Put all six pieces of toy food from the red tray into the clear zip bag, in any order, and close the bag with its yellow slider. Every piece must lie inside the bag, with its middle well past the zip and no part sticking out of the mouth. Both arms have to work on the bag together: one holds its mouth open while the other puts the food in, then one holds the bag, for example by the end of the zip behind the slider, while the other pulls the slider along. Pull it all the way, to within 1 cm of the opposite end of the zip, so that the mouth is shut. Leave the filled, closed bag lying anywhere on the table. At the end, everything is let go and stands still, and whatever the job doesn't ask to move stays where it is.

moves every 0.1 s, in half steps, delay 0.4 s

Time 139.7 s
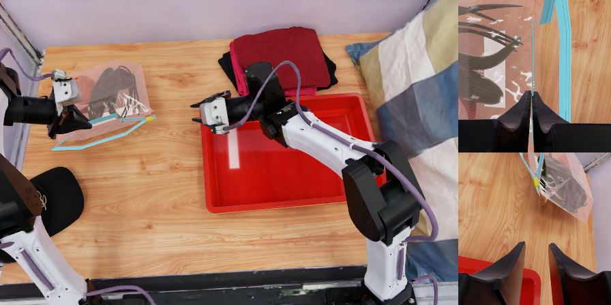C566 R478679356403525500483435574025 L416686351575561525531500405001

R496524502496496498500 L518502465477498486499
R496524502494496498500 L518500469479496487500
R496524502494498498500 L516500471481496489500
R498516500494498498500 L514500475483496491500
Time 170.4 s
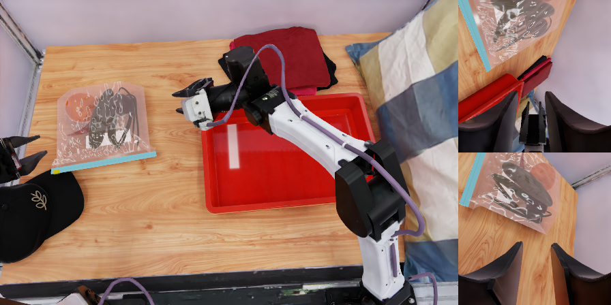C566 R469670356404527497479432570030 L401664324510571569475434571029

R500506502
R500506502
R500506502
R500506502
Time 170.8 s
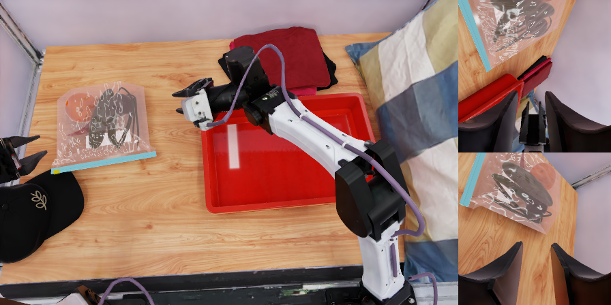C566 R469670356404527497479432570030 L401663324510571569475434571029

R500506502
R500506502
R500506502
R500506502
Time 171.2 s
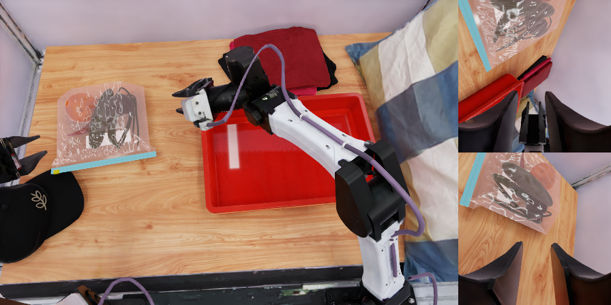C566 R469670356404527497479432570030 L401663324510571569475434571029

R500506502
done
